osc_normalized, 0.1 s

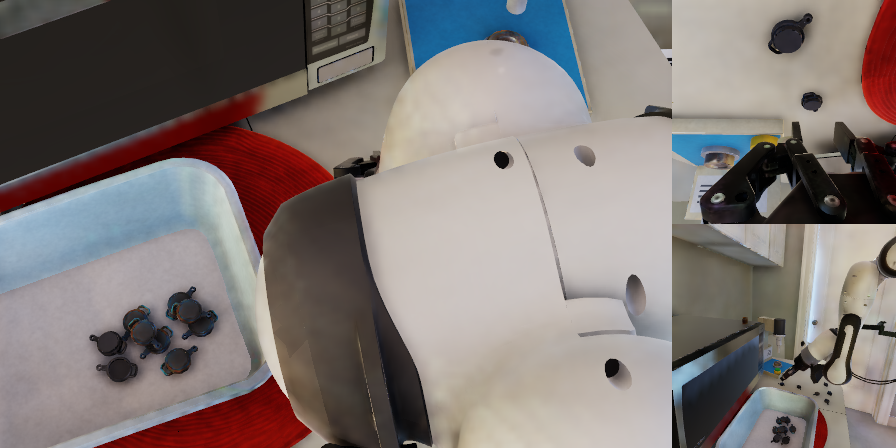R 667 -137 50, 64 -13 -76, 20 98 0, 37. Camera 162 90 954, 45 -14 -88, -31 -95 0

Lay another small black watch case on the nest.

[0.000, 0.000, 0.000, 0.000, 0.000, 0.000, 0.15]
